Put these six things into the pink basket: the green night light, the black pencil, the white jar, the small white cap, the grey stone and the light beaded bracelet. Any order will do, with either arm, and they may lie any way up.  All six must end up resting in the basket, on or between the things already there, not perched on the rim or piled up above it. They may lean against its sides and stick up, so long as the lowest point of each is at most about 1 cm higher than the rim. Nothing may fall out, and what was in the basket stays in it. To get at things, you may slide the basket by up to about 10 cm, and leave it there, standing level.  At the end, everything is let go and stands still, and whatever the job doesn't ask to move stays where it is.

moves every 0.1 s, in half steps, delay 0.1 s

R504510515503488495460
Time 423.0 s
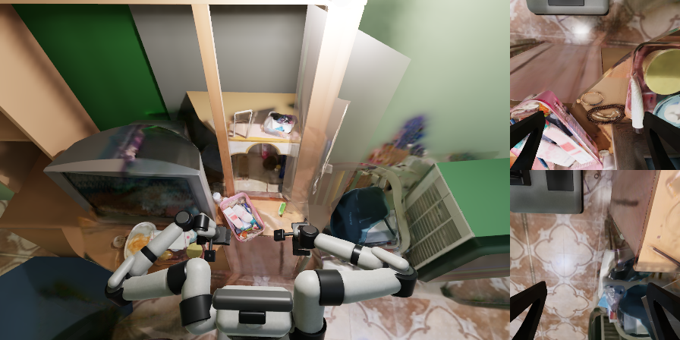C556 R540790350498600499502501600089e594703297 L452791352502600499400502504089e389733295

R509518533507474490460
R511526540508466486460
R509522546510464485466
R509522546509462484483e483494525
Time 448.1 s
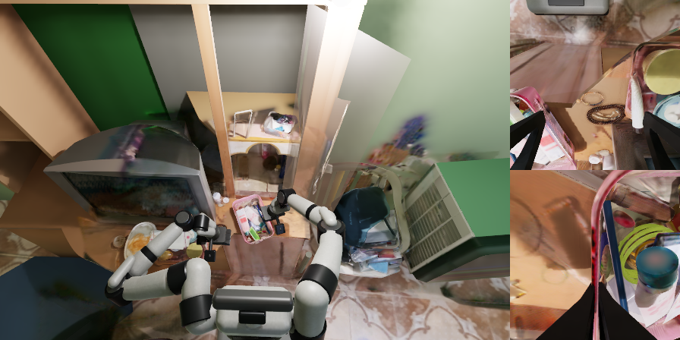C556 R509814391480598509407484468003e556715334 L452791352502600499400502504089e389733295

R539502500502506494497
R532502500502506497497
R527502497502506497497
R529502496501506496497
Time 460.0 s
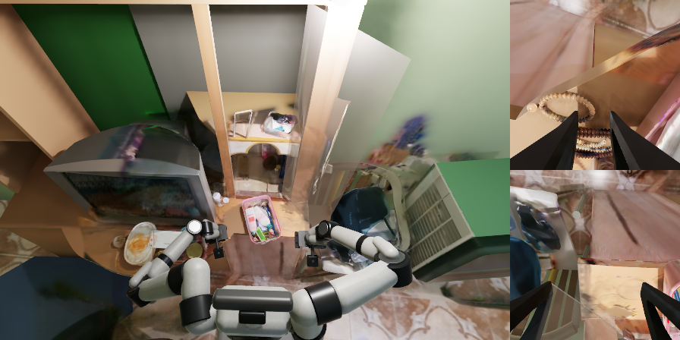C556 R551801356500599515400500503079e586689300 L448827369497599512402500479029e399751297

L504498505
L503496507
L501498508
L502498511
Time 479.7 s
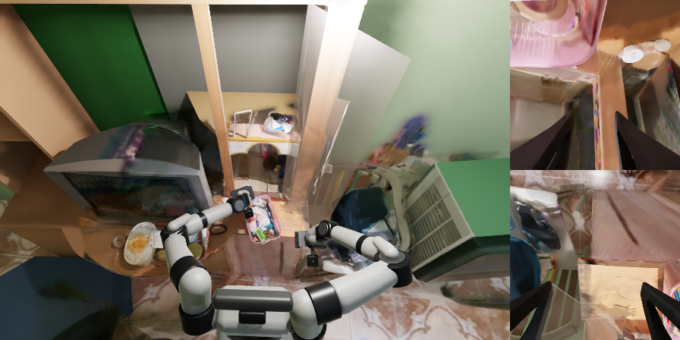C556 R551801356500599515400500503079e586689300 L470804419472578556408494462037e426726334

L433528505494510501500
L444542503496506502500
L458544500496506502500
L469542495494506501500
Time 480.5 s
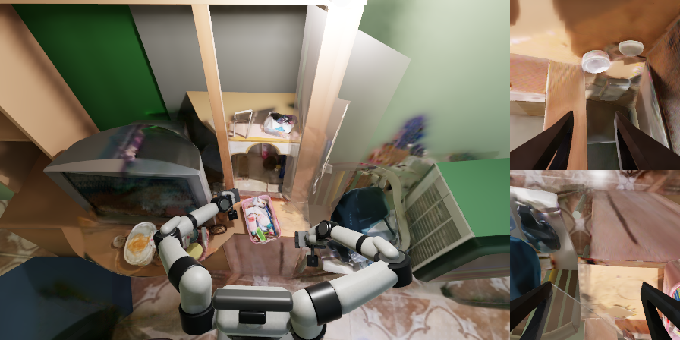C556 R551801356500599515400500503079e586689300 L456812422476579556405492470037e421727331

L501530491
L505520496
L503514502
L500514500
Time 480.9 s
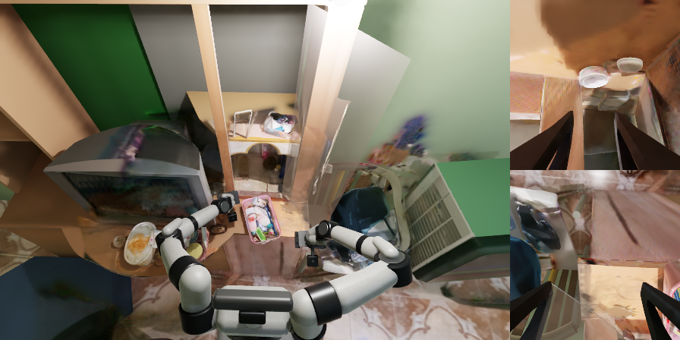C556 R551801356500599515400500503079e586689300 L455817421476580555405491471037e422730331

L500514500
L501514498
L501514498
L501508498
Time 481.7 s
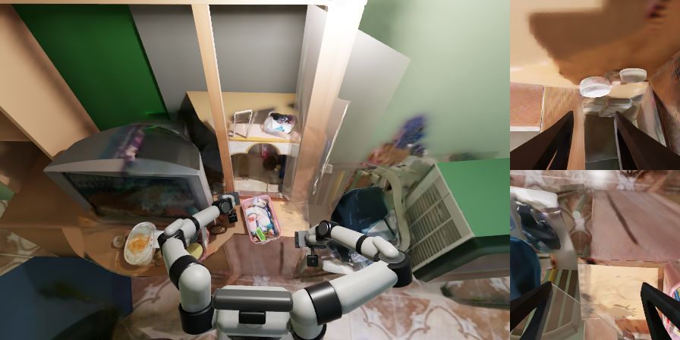C556 R551801356500599515400500503079e586689300 L456819421476580555405491471037e424731331

L494522505
L494526501
L498522499
L503516500
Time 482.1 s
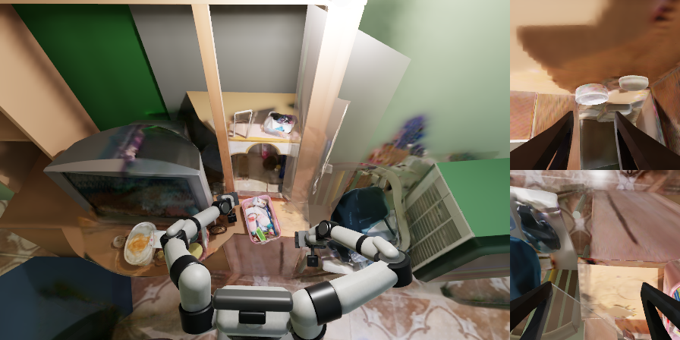C556 R551801356500599515400500503079e586689300 L454822422475580555405491470037e425733332

L502512501
L501510498
L498510499
L500512500
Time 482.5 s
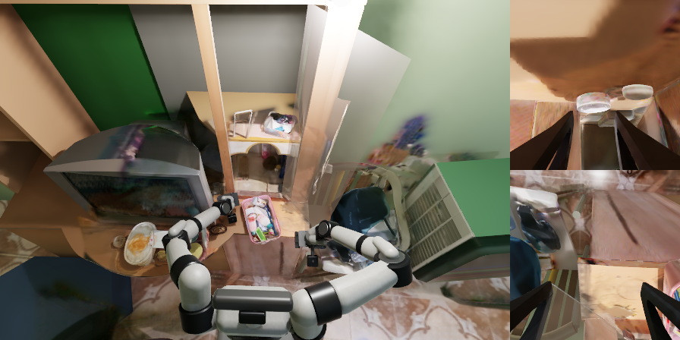C556 R551801356500599515400500503079e586689300 L454824423476580555405491470037e426734332

L500514500
L502510497
L502506497
hold
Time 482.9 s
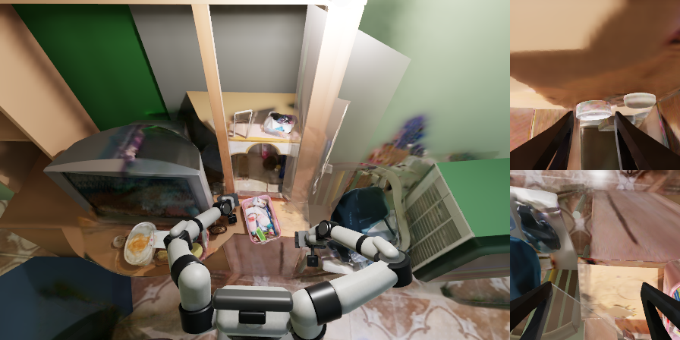C556 R551801356500599515400500503079e586689300 L454826423475580555405491470037e427735332

hold
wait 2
L501506498
L501508498
L501506498
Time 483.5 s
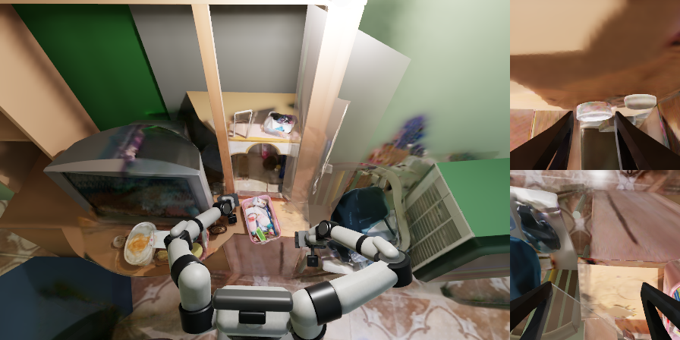C556 R551801356500599515400500503079e586689300 L454826423476580555405491470037e428736332

hold
L500500500500500500483
L500500500500500500483
L500500500500500500491
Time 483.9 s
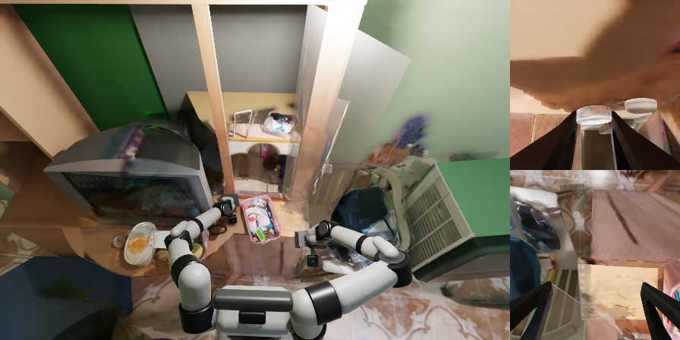C556 R551801356500599515400500503079e586689300 L454827423476580555405491470029e427736332

L500500500500500500492
L500500500500500500492
L498468496
L495436489
L500414483
L492404490
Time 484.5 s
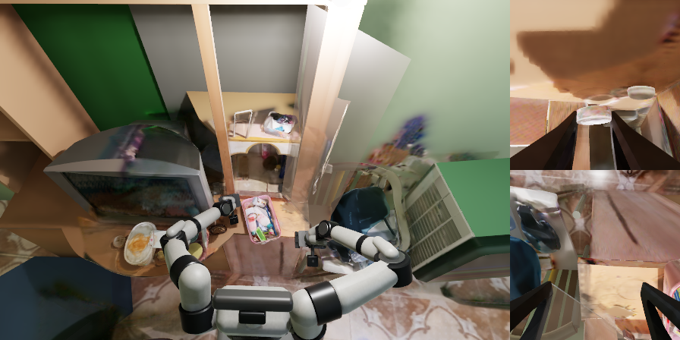C556 R551801356500599515400500503079e586689300 L457821420478581555404493472029e424732331

L503412485
L512422479
L506456485
L496486495e490496493
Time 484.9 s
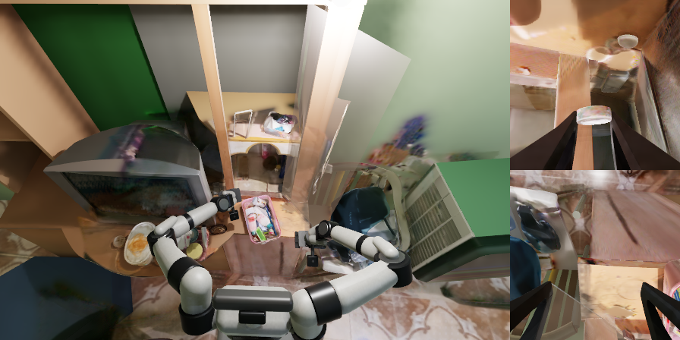C556 R551801356500599515400500503079e586689300 L459804418478580556404493472029e417723330

L491504496e493506495
L491508491
L497502493
hold
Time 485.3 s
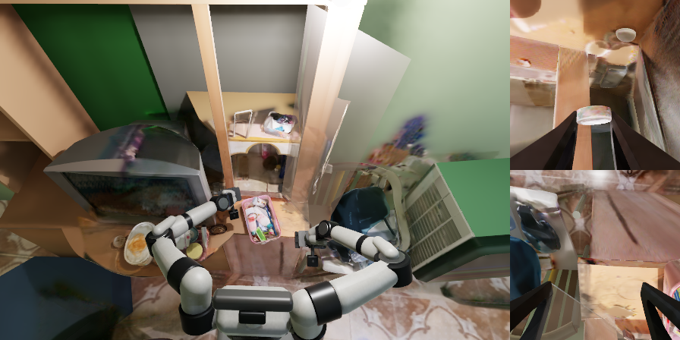C556 R551801356500599515400500503079e586689300 L458803418477580555405492471029e417723329

hold
hold
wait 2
L528500495492500494490
L555500492482500490490
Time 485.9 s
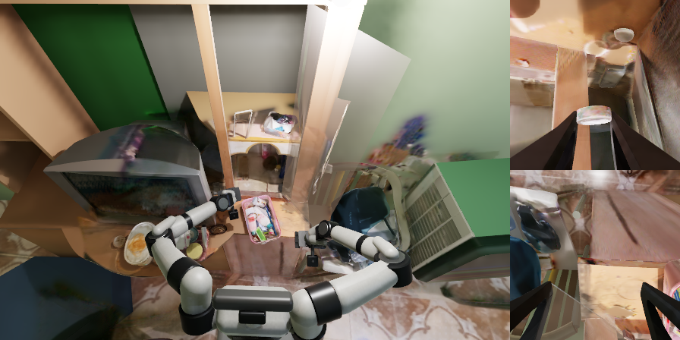C556 R551801356500599515400500503079e586689300 L458803417476581554405492471029e417723329

L574500488479500485490
L584502485477500484490
L556504486481500489490
L555506485484500489490
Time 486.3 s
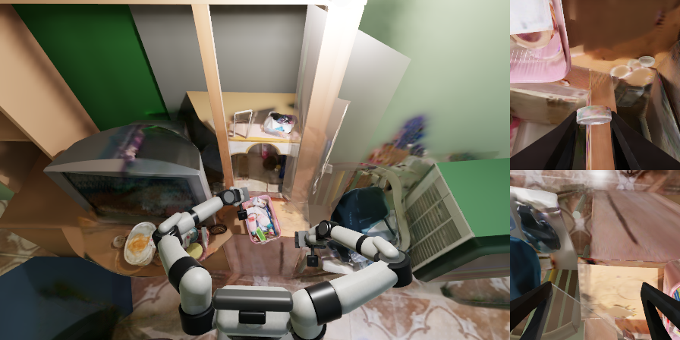C556 R551801356500599515400500503079e586689300 L471804414484589542404495472029e422724332

L560510481479500488490
L550508484481500489490
L548516487487502491490
L534526490490500493490
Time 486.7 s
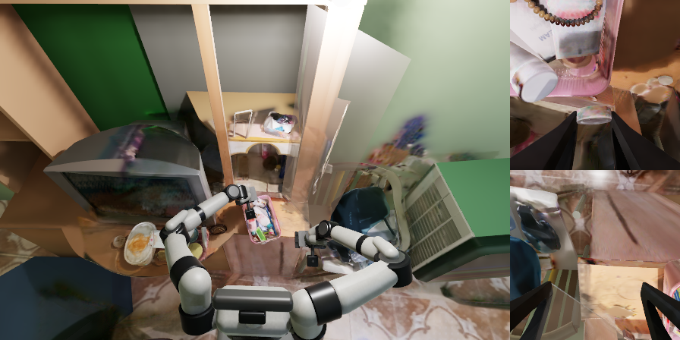C556 R551801356500599515400500503079e586689300 L480804411490594531404499473029e427726335

L526530491492498494490
L519518494495500497490
L510514500
L503514502
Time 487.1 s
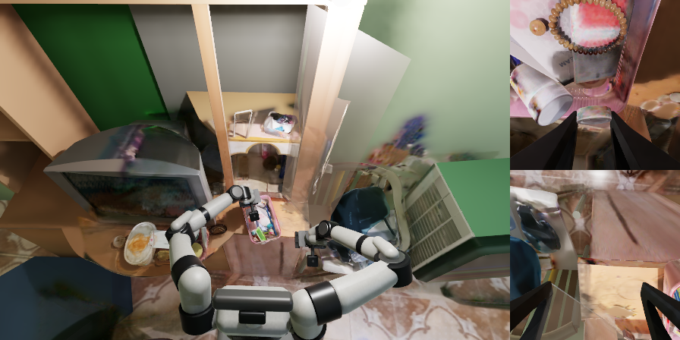C556 R551801356500599515400500503079e586689300 L484809410492596527404499473029e430729336

L502518501e504520498
L503516502e504518498
L503514500
L504512501
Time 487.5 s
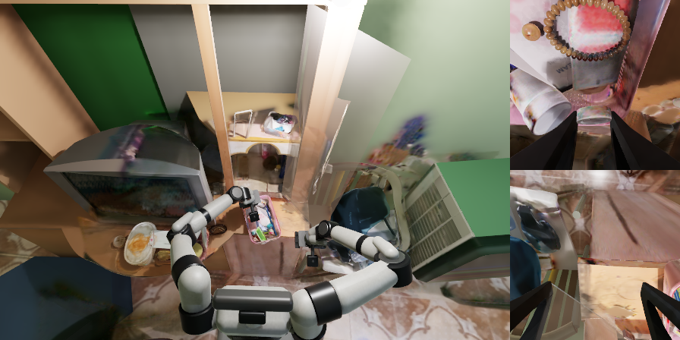C556 R551801356500599515400500503079e586689300 L484811410492596526404499473029e431731336

L503512502
L503514502
L504510501
L503504502500500497514
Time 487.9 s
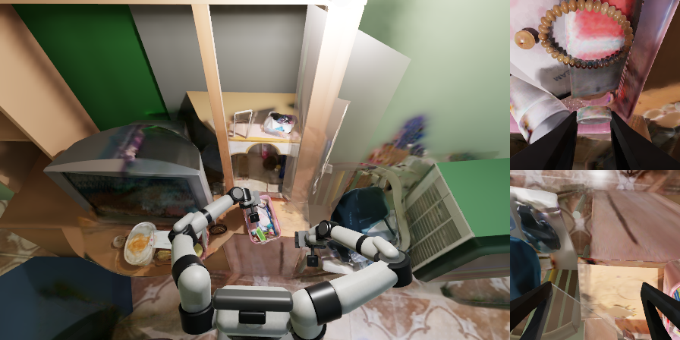C556 R551801356500599515400500503079e586689300 L484813410492596526404499473029e432732336

L503500502500500497507
L503500502
L503500502
L503500502
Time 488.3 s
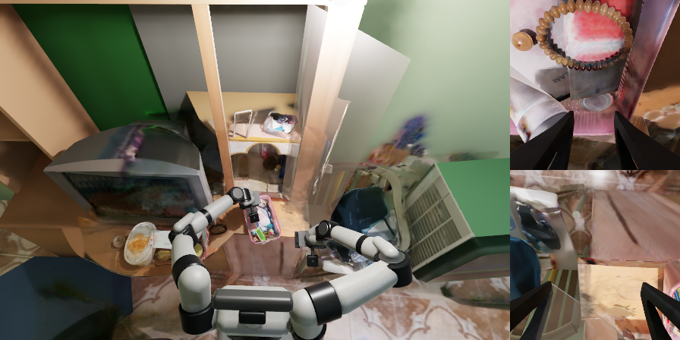C556 R551801356500599515400500503079e586689300 L484814410492596526404499473036e432732336

hold
hold
hold
hold
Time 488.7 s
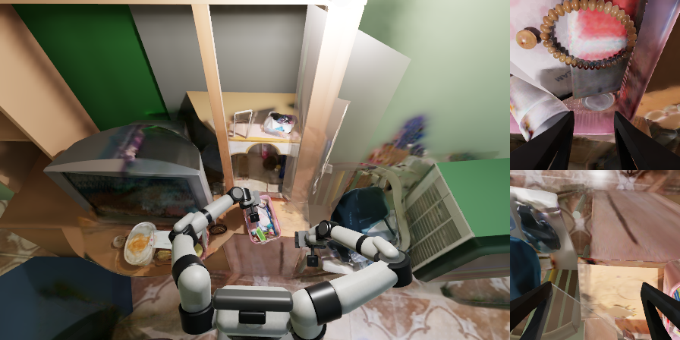C556 R551801356500599515400500503079e586689300 L484814410493596526404500473036e432731336

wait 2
L496462502
L492422504
L465428508507490507500
L433452519516476516500
L414494511513470519493
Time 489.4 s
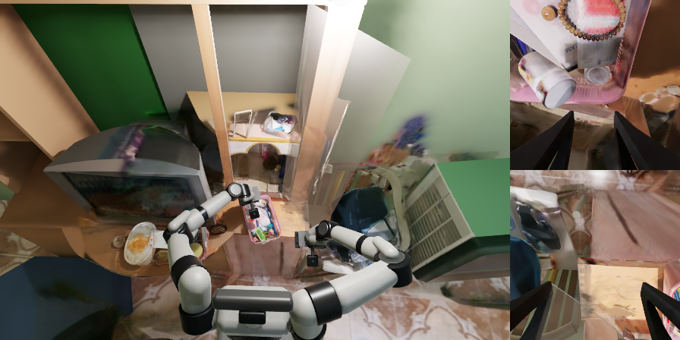C556 R551801356500599515400500503079e586689300 L482802412491595529405500469036e428728335

L415522496509472521493
L438518498509480516500
L442510503510480514500
L432506506512474518500
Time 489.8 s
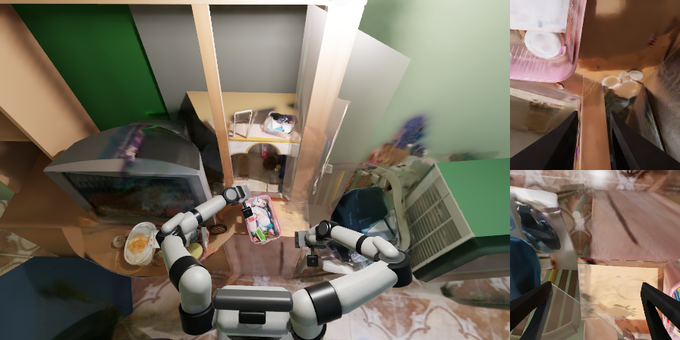C556 R551801356500599515400500503079e586689300 L469804413476591533412494453029e423727333

L443506501509480516500e488514489
L443510501508480513500e488514489
L435510506511476512500
L435506506510478514500
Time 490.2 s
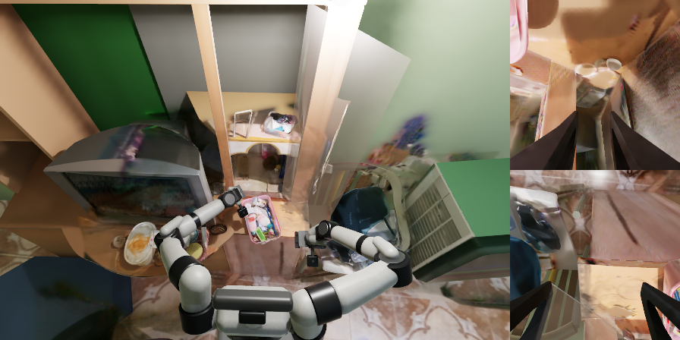C556 R551801356500599515400500503079e586689300 L458805414463586535421490440029e422729331

L447524502507480515500
L463544496505484513500
L475546490503488510500
L498538489502496504500
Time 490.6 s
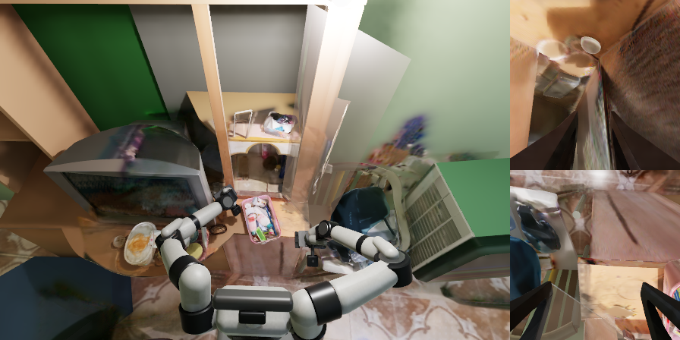C556 R551801356500599515400500503079e586689300 L447810416451580534431488429029e422732331

L501528496
L498526496
L501522496
L501520496
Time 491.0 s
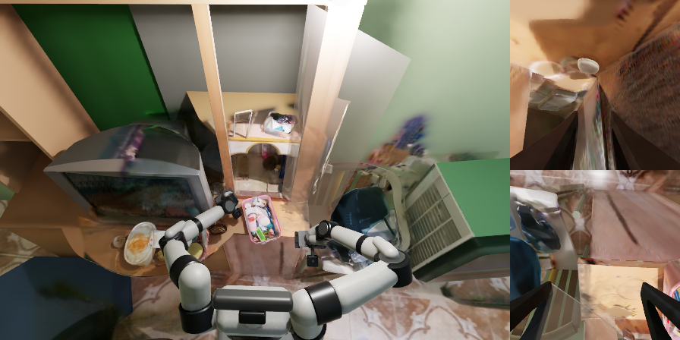C556 R551801356500599515400500503079e586689300 L446815415450580534432487428029e424735331

L500514497
L501512498
L500510500
L500510500
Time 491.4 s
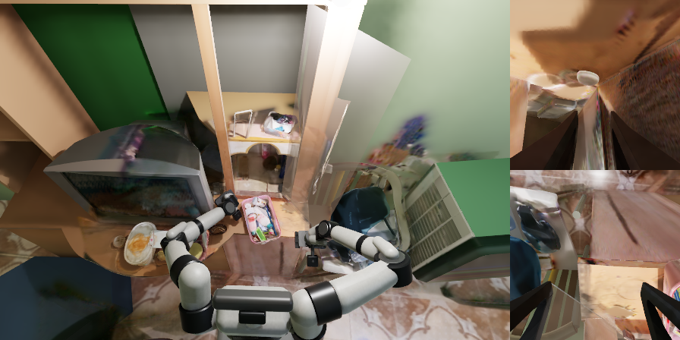C556 R551801356500599515400500503079e586689300 L447818415450580533432487428029e425737331

L498510499
L498508499
hold
hold
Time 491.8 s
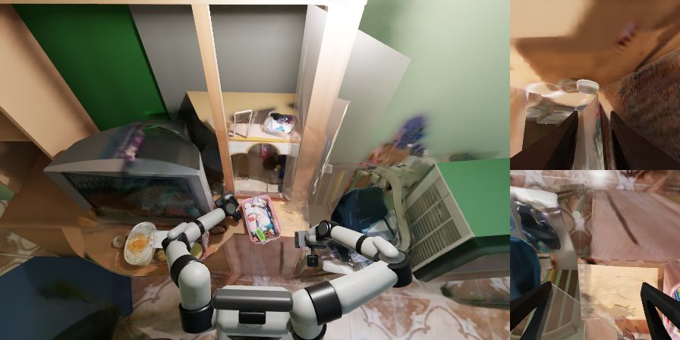C556 R551801356500599515400500503079e586689300 L447820414450580533432487428029e425738331

hold
hold
hold
hold
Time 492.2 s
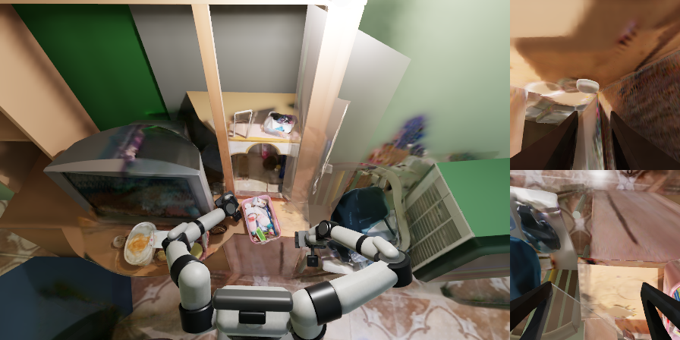C556 R551801356500599515400500503079e586689300 L446820415449579534432487428029e426738331

L502510501
L504520501
L506524499
L506520499
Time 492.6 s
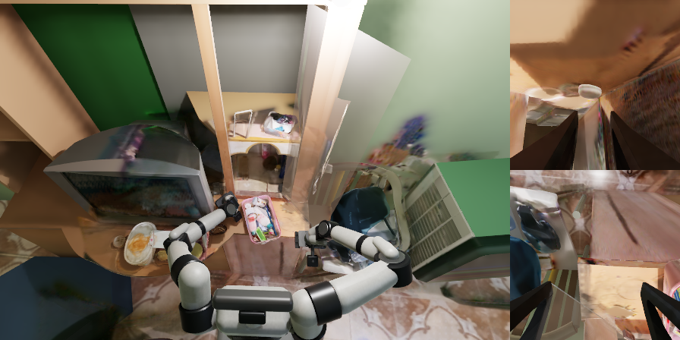C556 R551801356500599515400500503079e586689300 L447822415449579534432487428029e427739331

L503514502
L502510504
L502510501
L502510501
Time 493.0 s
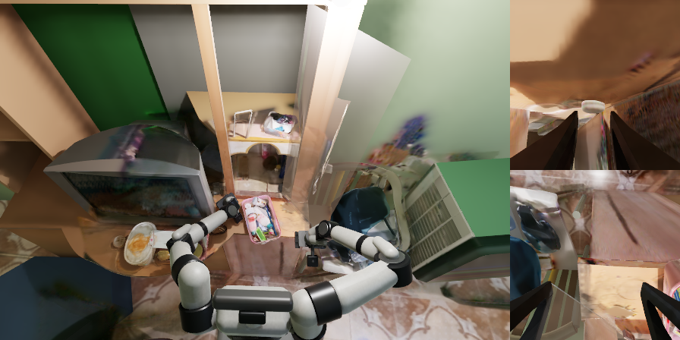C556 R551801356500599515400500503079e586689300 L447825415449579534432487428029e429740331

L502510501
L500510500
L500506500
hold
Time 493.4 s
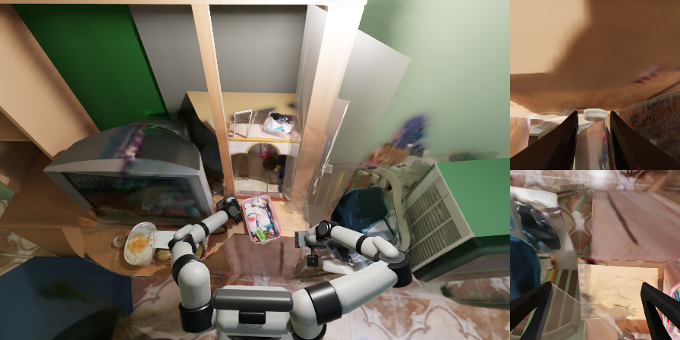C556 R551801356500599515400500503079e586689300 L447827415449579534432487428029e430741331

hold
hold
hold
L498502499498500499478
L498502499498500499478
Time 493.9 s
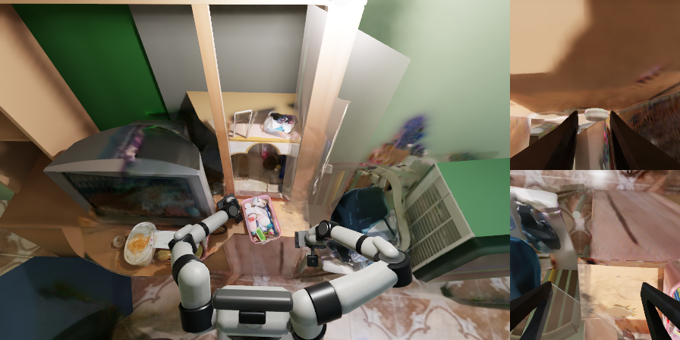C556 R551801356500599515400500503079e586689300 L447827415449579534432488428024e430742331

L498500499500498500489
L500500500500500500489
L500502497497500500489
L500476497499504502490
L498450496500508500490
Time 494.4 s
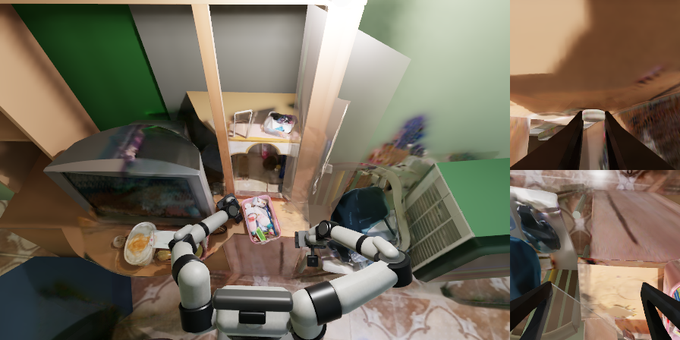C556 R551801356500599515400500503079e586689300 L448827415450579534432488428019e429741331

L502434497500514500490
L494422505500514503490
L498422503500514503490
L504428498500514503490
